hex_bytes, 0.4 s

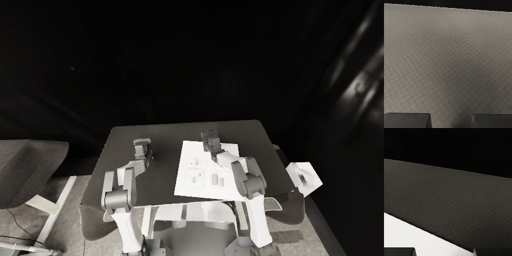R 73 830 645, -29 42 86, 95 0 32, 13. L -296 839 566, -13 57 81, 99 0 16, 7. Camera 865, -1 72 70, 100 2 0

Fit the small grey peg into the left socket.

7F37FF81980374F7FCFFF80D7F37FC801808800FFF
